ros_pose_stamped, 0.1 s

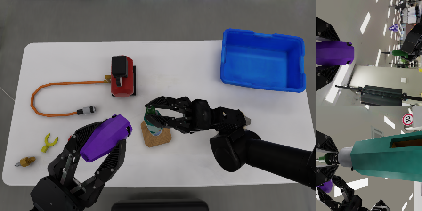R 429 19 348, -1 87 49, -100 -1 -1, 23. L 353 85 483, 75 -61 26, 64 77 0, 44. Camera 302 -1 849, 27 1 -96, 0 -100 -1
right_pose: {position: {x: 0.4288, y: 0.0185, z: 0.3480}, orientation: {x: -0.361, y: 0.355, z: 0.611, w: 0.609}}
right_gripper: {position: 0.0233}
left_pose: {position: {x: 0.3525, y: 0.0845, z: 0.4831}, orientation: {x: 0.206, y: 0.574, z: -0.267, w: 0.746}}
left_gripper: {position: 0.0438}

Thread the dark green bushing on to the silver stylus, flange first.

right_pose: {position: {x: 0.4298, y: 0.0184, z: 0.3411}, orientation: {x: -0.360, y: 0.355, z: 0.611, w: 0.608}}
right_gripper: {position: 0.0115}
left_pose: {position: {x: 0.3524, y: 0.0843, z: 0.4831}, orientation: {x: 0.206, y: 0.574, z: -0.267, w: 0.746}}
left_gripper: {position: 0.0330}
